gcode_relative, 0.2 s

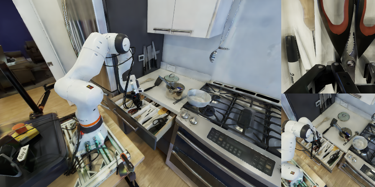R 452 124 -126, -4 -38 -93, -5 93 -37, 31. Camera -38 -511 634, 51 63 -58, 77 -64 -2

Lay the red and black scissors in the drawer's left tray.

G91 G1 X-0.4 Y0.0 Z0.1 A0.0 B0.0 C0.0 S0.4
